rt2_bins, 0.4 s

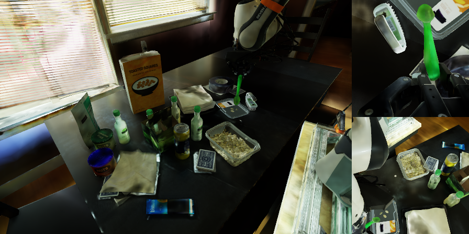R 447 -363 157, -1 -25 -97, 97 23 -6, 22. Camera 197 499 544, 50 -62 -60, -80 -60 -5

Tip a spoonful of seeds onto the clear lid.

0 118 134 141 154 136 134 255
